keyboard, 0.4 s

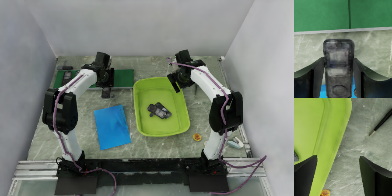R 214 812 580, 0 91 41, 88 -20 44, 68. L -204 840 607, 1 85 52, 100 -1 0, 46. Camera 942, 2 85 53, 100 -2 0

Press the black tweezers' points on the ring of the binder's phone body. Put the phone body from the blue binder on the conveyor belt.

R> a93 f24 s47 k11 q17 j2 x1 L> a32 f28 w74 k2 q3 j1 x16
